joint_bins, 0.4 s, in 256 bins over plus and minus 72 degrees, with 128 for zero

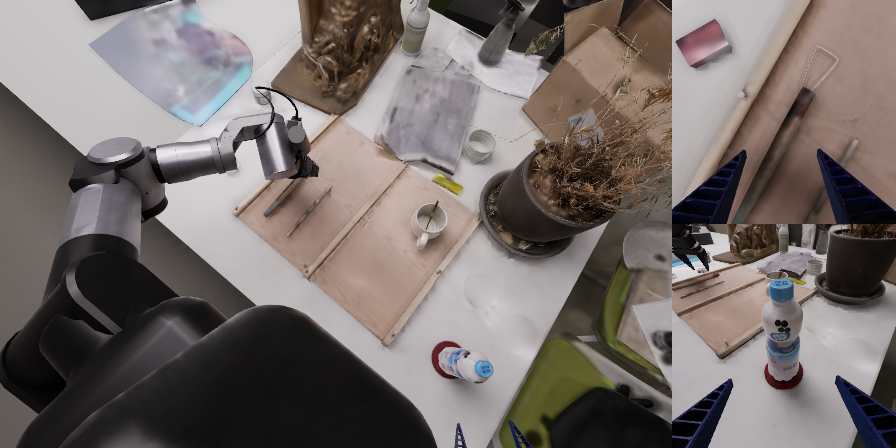R joints 57 -81 5 -106 -19 -48 -68, 190 -351 162, 71 59 -38, 64 -77 0, 102. L joints -36 59 -39 -94 46 75 24, 428 343 64, 30 16 -94, 46 -89 -1, 75. Camera 154 -7 879, 25 19 -95, 61 -80 0

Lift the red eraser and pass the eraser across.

128 128 128 128 128 128 128 254 134 116 122 131 71 136 79 208
